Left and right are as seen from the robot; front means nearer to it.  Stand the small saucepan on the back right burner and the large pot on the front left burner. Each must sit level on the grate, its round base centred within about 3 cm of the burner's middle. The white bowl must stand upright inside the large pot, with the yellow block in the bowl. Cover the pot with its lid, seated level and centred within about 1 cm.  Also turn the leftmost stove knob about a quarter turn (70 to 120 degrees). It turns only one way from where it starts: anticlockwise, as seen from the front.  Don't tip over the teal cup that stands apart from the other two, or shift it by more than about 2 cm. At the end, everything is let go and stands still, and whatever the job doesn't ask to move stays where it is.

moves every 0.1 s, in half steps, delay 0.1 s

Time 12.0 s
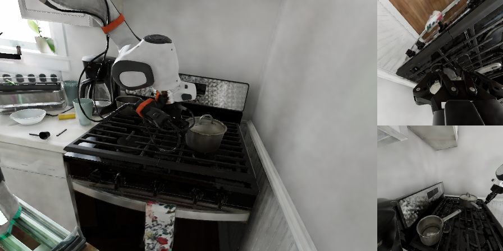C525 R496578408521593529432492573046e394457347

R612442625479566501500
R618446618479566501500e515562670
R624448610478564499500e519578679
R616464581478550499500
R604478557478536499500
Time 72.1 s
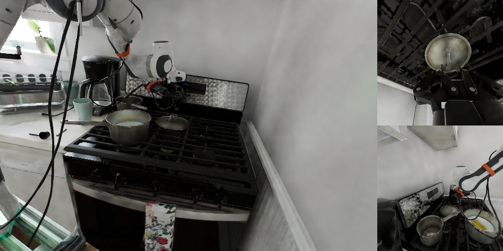C525 R484587482520596521429500570045e421480373

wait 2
R503520505
R508542510
R511562515
R516574520
R515566524
R515552524
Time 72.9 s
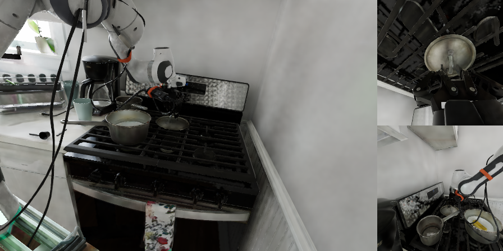C525 R485596482520596519428501570045e422483375

R511530521507502497500
R508512516507502497500
R505502514505502497500
R504496509
R502496509504504499460
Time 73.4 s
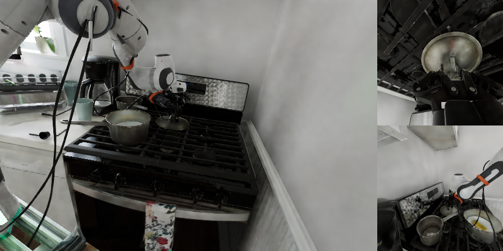C525 R487600484521596520427501569045e424487378

R503498507504504499460
R501500504504504501460
R501502504502502500469
R500502502502502500479
R500502500502500500489
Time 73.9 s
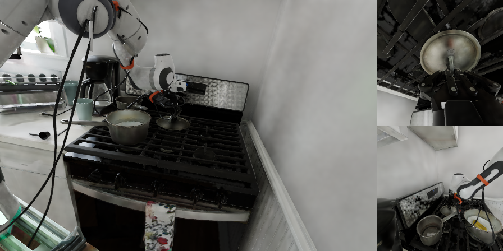C525 R487600485521596521429500570012e424487378

R500480500502500500489
R500456500500500500489
R497414495
R493372488
R472334461500502500490
R452312433500504500490
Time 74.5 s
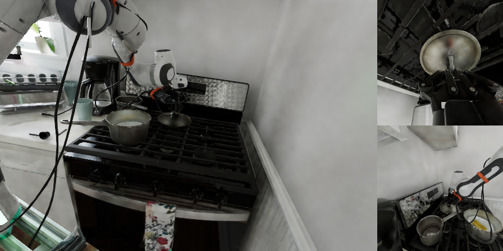C525 R488589486523595523430500572012e420482375

R420324397500506500490
R394346366499506498490
R366394339497508497490
R351432323497510495490
R342470317499510494490
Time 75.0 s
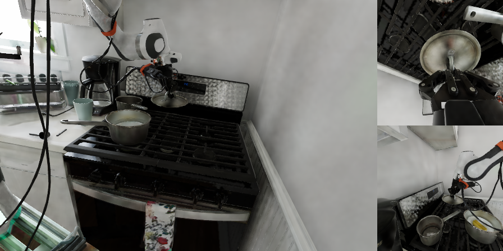C525 R475564473526593524434499575012e403465361

R341494314502510492490
R348510318502508492490
R356516326504506491490
R385510353504504491490
R412504378504504491490
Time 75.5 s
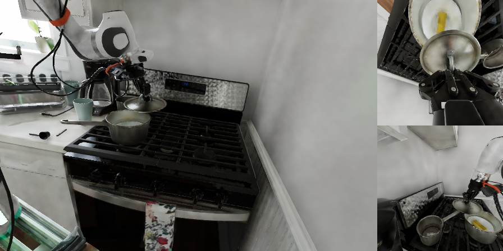C525 R450567448529592525436499577012e379454345

R448494414504504493490
R474488445503502495490
R489486467
R494488480
R495490485
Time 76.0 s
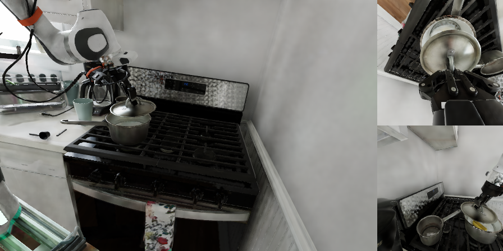C525 R444567439532591526437500578012e368454337

R495490486
R495490486
R496492489
R498494491
R499498496
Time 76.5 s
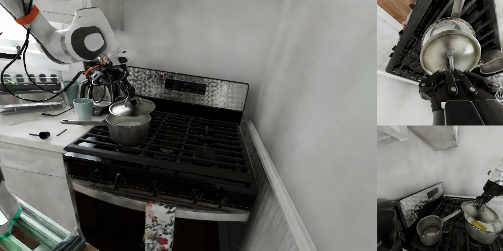C525 R443566437532591527438499578012e366454335

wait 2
R501504504
R501504504
R501504504
R501504504
R501504504
R501504504
R501502504
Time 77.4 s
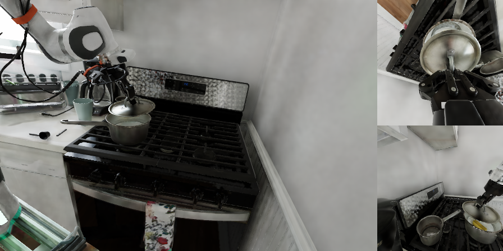C525 R443566437533591527437500578012e365454335

R501500504
R503500503
R503498503
R503498503
R500516500498502500490
R497534495
R492546490
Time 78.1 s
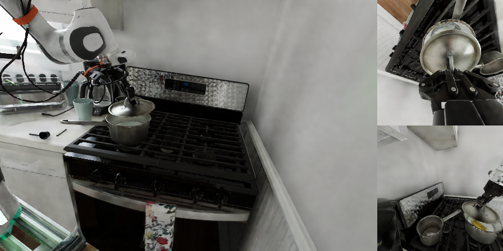C525 R443567437532591526437500577012e366454336

R491552488498504500490
R488546483
R484536480
R484524480498504500490
R484516480
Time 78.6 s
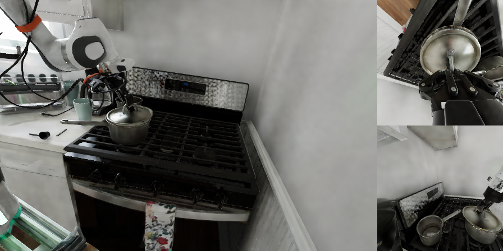C525 R441575436531592524437501578012e369454339

R488514483497502503490
R490516483495502505490
R491520486491502510490
R493524486487502513490
R497522493489502514490
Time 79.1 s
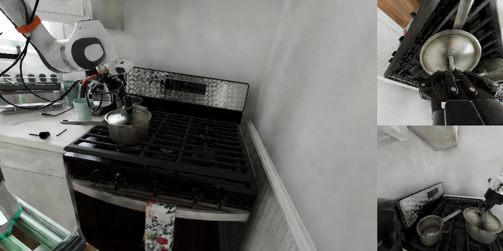C525 R440576434528593521438501578012e370454339

R504520501489500512490
R502516500492500508490
R500514498494500507490
R496514493495500505490
R496514491495500505490
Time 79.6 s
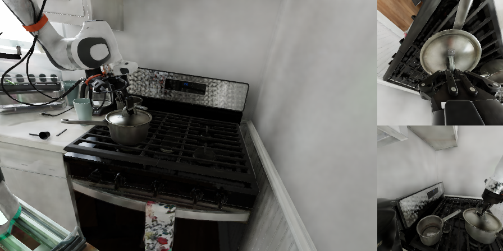C525 R441577435526595519438501578012e372454341

R496514491495500505490
R496514491495500505490
R496514491
R496514491
R496514491
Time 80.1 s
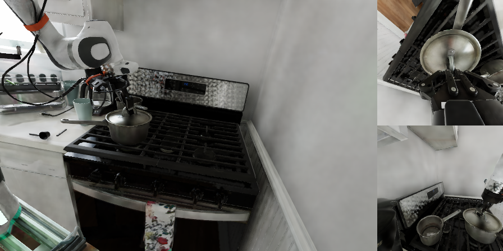C525 R441577435525595518438501578012e373454341

R496514491
R496514491
R496514491
R496514491
R496512491498500501529
R498512491498500501529
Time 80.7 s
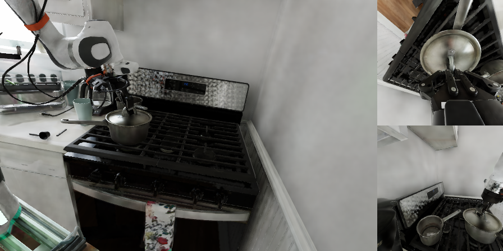C525 R441577435524595518438501578012e373454341

R497512493500500502528
R497508497500500500518
R488486497500498500509
R483464494
R479446495502502500500
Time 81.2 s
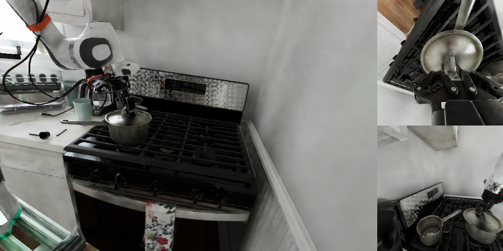C525 R440578434522596516438501578041e373454341

R481428495502504500500
R482408514503520503500
R482398535503534507500
R473398563503554513500
R463404586503568515500
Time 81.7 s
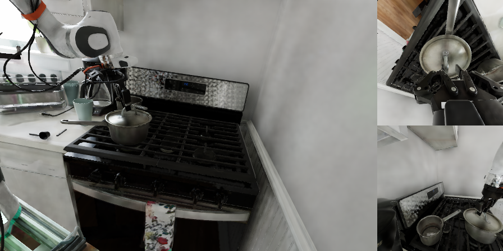C525 R435569437517598512447499585041e371454339

R454424606504576517500
R450446616504580519500
R451474622505582522500
R454494627505584522500
R454516633509586523500
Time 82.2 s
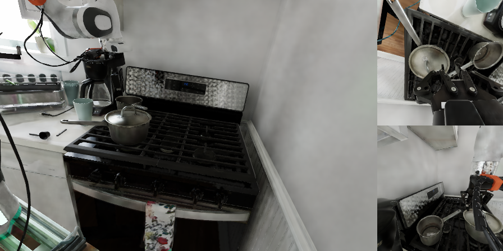C525 R423561455509599508491493599041e376455346

R453528637511586521500
R451546638516584518500
R448558642521582517500
R451564636528576513500
R455566629533572510500
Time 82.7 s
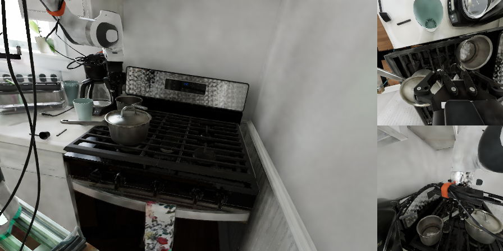C525 R412571475499599513536489592041e388459360

R475544597530558505500
R490520569526546502500
R504494544519532498500
R512476528514520495500
R514468518510514494500
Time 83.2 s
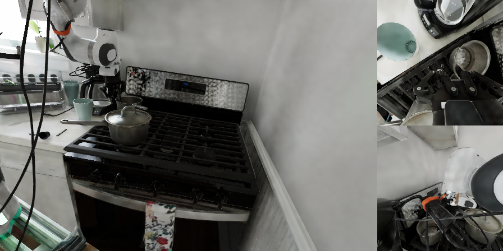C525 R405583489498597525562482576041e395464370

R513466515508510494500
R513466513508508492500
R513466513508508492500
R510470511506506493500
R505476503503504495500
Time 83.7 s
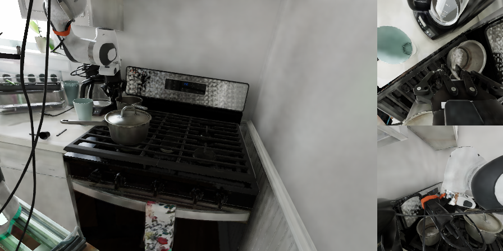C525 R407581491501596527564479574041e394464370

R504484499
R501494496
R501502494
R500506492
R500508492
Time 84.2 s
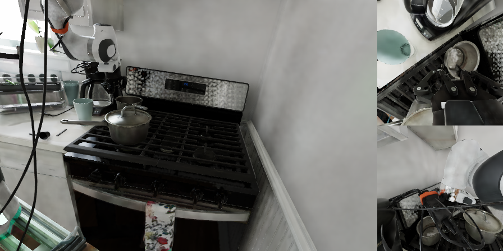C525 R407578491503596529565476572041e393463369

R497506493
R497504495
hold
hold
hold
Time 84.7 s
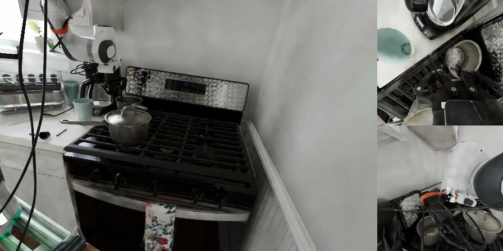C525 R407579490503596528565477573041e393464369

hold
R498514508
R497530514
R497552522
R497572532
R498574536
R499568539
R503552540503502505500
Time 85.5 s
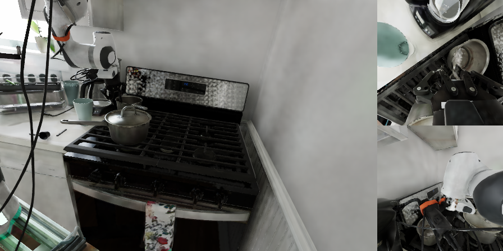C525 R406589491503596527564477574041e395466373

R503540538505502503500
R504526534
R503518530
R502510527
R502508525
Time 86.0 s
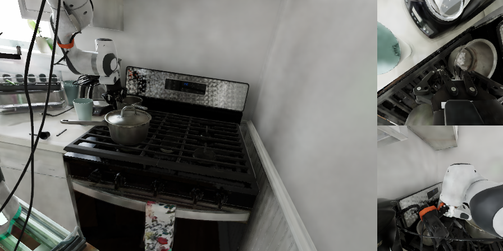C525 R406593493503596527564477573041e397469377

R503506523501502502460
R503508523501502502460
R502508519501500502463
R501508515501500502473
R500506508500500500483
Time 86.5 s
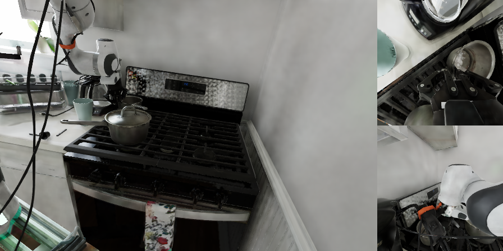C525 R407593496502596529565477572010e397470378

R498506500500500500491
R497484493500500498492
R499464494502500499492
R504450491503500497492
R509436490505500495492
R543436475505500495492
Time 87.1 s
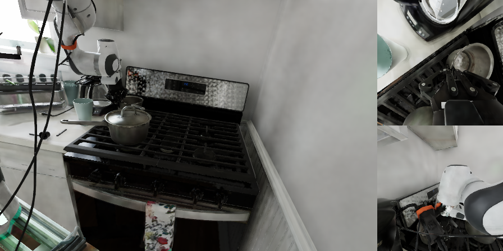C525 R407593497503596529565476572009e398471378

R575438462
R623446443
R657450428503496497492
R676452425503494497492
R682450428503492497492
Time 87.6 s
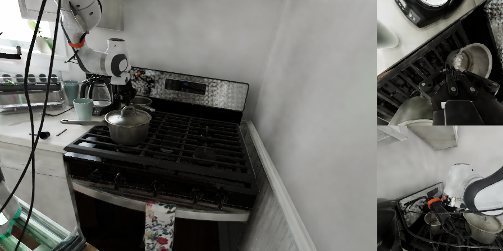C525 R428591490503596529566476571009e402469374

R675448437503490495492
R671444448503490497492
R669444462503490497492
R670446475504490499492
R674456484504490499492
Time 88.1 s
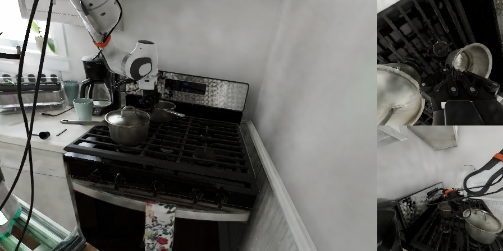C525 R462588477504596529564475573009e411471369

R680464487506490501492
R682472488506490501492
R684476488506490501492
R684480486506490501492
R682480486508490502492
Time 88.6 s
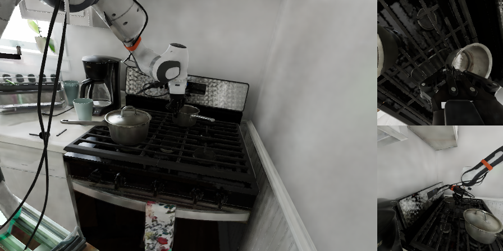C525 R495589469504596527563476574009e423479369

R667478488508492500492
R652476491510492500492
R606484503508492500492
R567490512510492502492
R534494520508492502492
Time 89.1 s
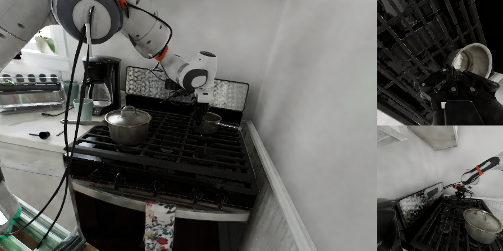C525 R521593464504596528562476575009e433491370

R514498520508492502492
R503504515505494503492
R499510512505494503492
R498508510505494503492
R496508509505494503492
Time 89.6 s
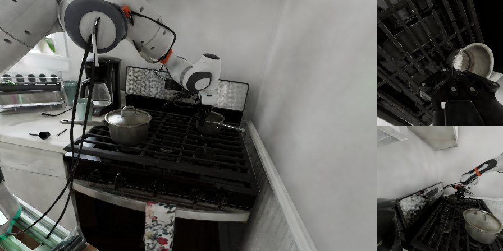C525 R523594465504596529561474575009e435494371

R496508507505494503492
R496508507505494503492
R496508507505494503492
R496508507505494503492
R496508507503496503492
R497508505
R497508505
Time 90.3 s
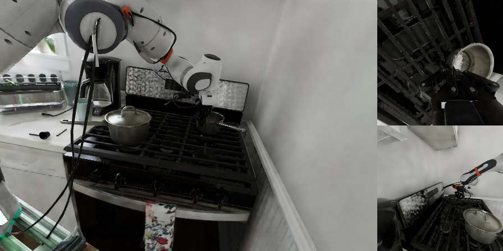C525 R523594466503595531560474575009e435495371

R497508503
R497508503
R495508503
R495508503
R496508501
R496508501
R496508501
R496508501
R496508501500498502528
R496508501500498502528
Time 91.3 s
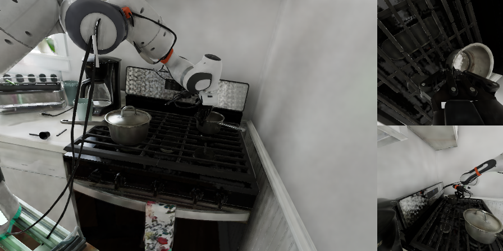C525 R523594466503595531560474575010e436495371

R498508501500498502526
R502494500500500500516
R508458494502500499507
R505432487
R497398469
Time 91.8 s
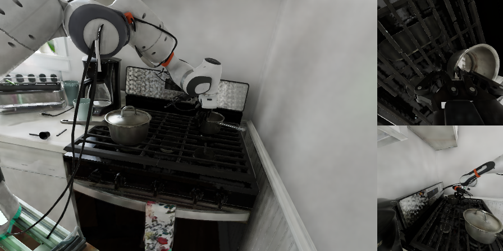C525 R523595467502595532560473576037e435495371

R487372450
R465360422496500501540
R442360400496500501540
R428392397493500503540
R421424401493500503539
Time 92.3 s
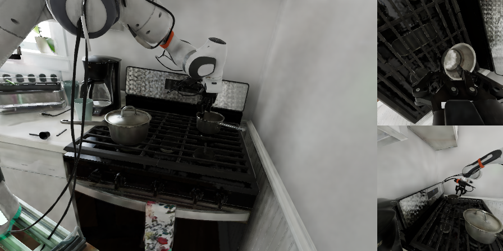C525 R523574460503594534559471575058e431485366

R432460422493500503531
R446484442493500503521
R461496458495500503512
R470500468
R476498472
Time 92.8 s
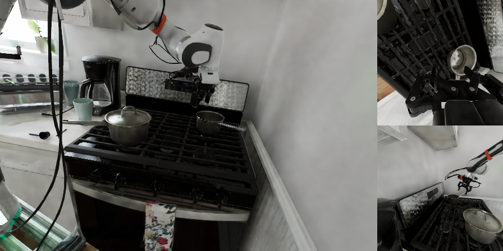C525 R517569454502595532559473576088e424476361

R480494473
R481494477
R483496484
R485502492
R492506498
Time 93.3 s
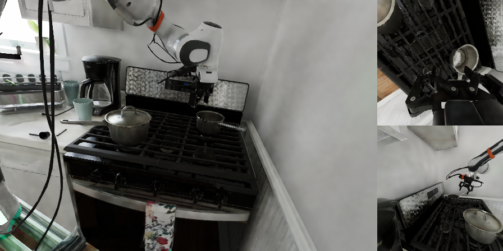C525 R514568450502595531560474576088e422474360

R499506504
R503506505
R507502506
R507502506
R507502506
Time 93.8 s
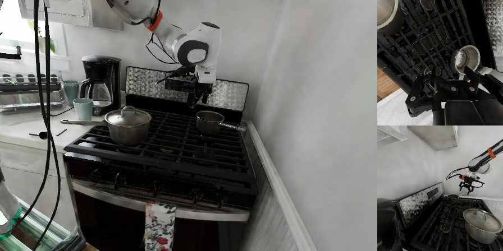C525 R514568450502595531560474576088e422473359

R505502505
R505502505
R505502505
R505502505
R505502505
R505500505
R505500503
R503498503
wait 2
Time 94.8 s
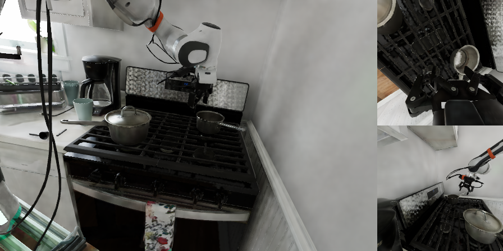C525 R514568451502595532560474576088e422474359

hold
hold
hold
hold
hold
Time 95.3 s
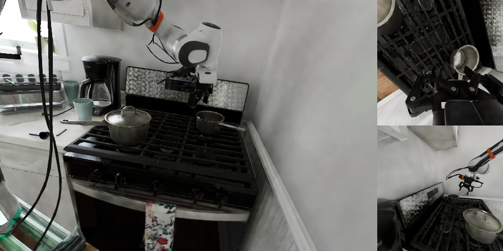C525 R515568451502595532560473576088e422474359

hold
hold
hold
hold
hold
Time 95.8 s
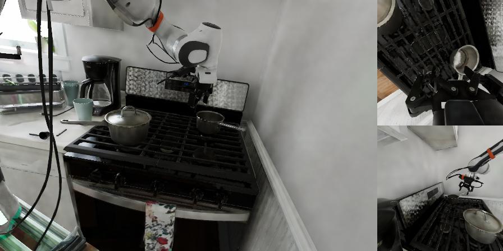C525 R514568451502595532560474576088e422474359

hold
hold
hold
hold
hold
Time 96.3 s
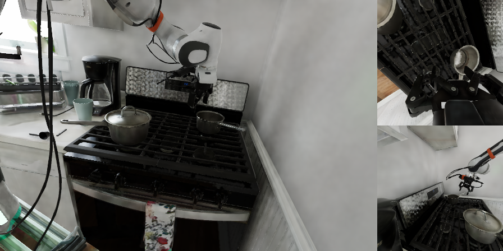C525 R514568451502595531560474576088e422474359

done
